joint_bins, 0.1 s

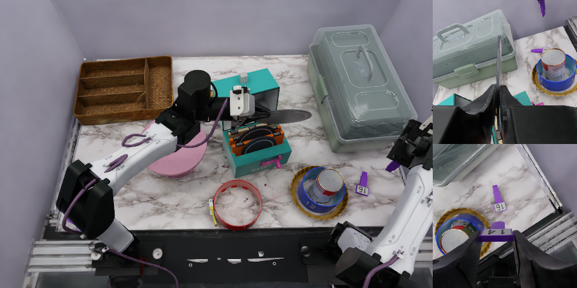R joints -36 57 74 -67 -1 -2, 183 -428 261, 53 -36 -77, -55 -84 1, 37. L joints -40 91 73 14 49 23, 285 -84 317, 1 -100 -5, -94 0 -35, 3. Camera -156 38 956, 48 0 -88, -1 -100 -1

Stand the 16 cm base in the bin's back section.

128 128 128 128 128 128 0 136 131 134 128 127 113 0
